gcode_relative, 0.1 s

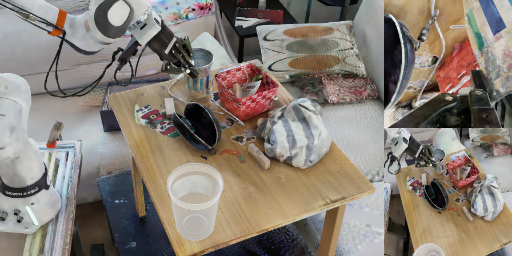R 466 178 113, 63 -14 -76, 49 83 25, 8. Camera 376 -894 867, 6 74 -66, 100 -9 -1

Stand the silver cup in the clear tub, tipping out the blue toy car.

G91 G1 X-0.5 Y-0.1 Z0.1 A0.0 B0.0 C0.0 S8.1
